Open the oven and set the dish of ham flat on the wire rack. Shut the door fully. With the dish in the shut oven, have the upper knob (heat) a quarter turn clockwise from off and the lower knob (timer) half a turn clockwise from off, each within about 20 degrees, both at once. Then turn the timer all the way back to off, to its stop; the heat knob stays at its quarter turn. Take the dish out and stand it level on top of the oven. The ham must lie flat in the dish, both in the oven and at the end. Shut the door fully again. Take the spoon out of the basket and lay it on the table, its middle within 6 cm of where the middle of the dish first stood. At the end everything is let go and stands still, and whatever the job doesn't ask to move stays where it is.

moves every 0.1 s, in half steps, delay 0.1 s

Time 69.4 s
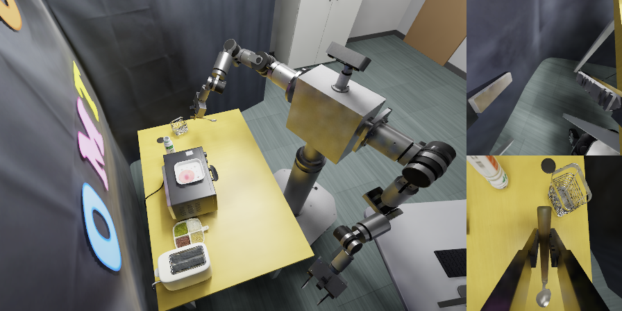C552 R437777544464593497477494597011e495681596 L583804293445567450435503576078e676752369 E500554

R619558458501504477490
R610564448501500480490
R603568440500502482490
R601570433500502482490
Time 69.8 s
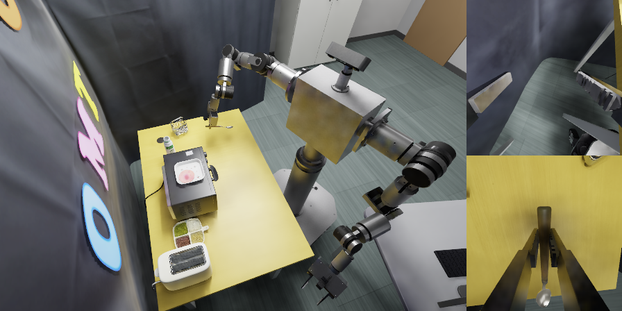C552 R462790534481598498480498598011e492689592 L583804293445567450435503576078e676752369 E500554

R599572429501502483490e492598450
R594570429501502483490e500600446
R593570431500502482490
R557568456499500489490
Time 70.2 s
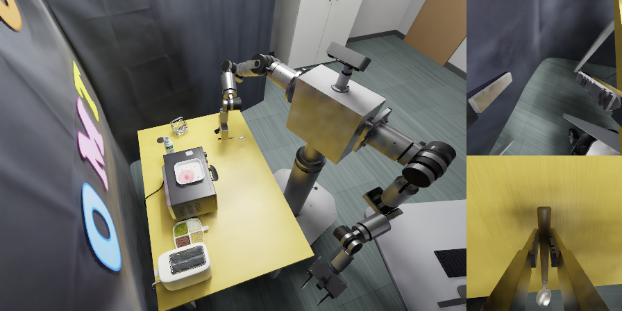C552 R482805520494600499482500598011e490706582 L583804293445567450435503576078e676752369 E500554

R526568480
R509554495
R505540497
R501520498
